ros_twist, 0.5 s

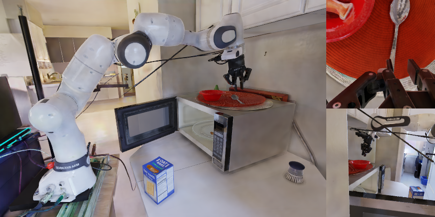R 796 142 401, 26 10 -96, 96 -13 24, 29. Camera 287 -615 537, 14 95 -27, 99 -15 -4

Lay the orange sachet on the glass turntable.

twist: {linear: {x: -0.058, y: 0.067, z: 0.008}, angular: {x: -0.22, y: 0.06, z: 0.63}}
gripper: {position: 0.029}
